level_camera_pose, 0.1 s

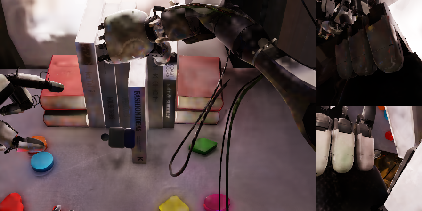R -43 549 688, 0 98 18, 100 1 -2, 69, tips 36 119 73, 40 25 80, 25 77 8, 41 75 -4, 54 73 -18. L -215 599 568, 97 5 -23, 23 -45 87, 96, tips 30 -133 79, 29 -9 84, 24 -73 13, 39 -71 1, 53 -71 -12. Camera 796, 0 71 71, 100 0 0
R489637422500598518600501498069t500500500i500500500m500500500r500500500l500500500 L446650392597505477523455587096t500500500i500500500m500500500r500500500l500500500

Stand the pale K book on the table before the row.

R489640422500598518600500498065
